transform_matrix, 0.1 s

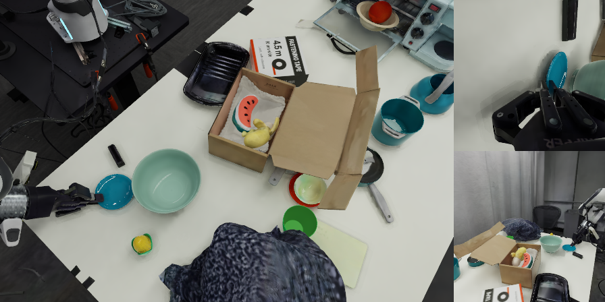R 509 -391 17, 35 63 -69, 34 60 72, 10. Camera 925 -379 790, -28 35 -89, 78 63 0
matrix: -0.875 0.337 0.348 0.509 0.485 0.603 0.634 -0.391 0.004 0.723 -0.691 0.017; gripper: 0.010

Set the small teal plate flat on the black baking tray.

matrix: -0.880 0.333 0.338 0.503 0.474 0.621 0.624 -0.389 -0.002 0.710 -0.704 0.036; gripper: 0.000
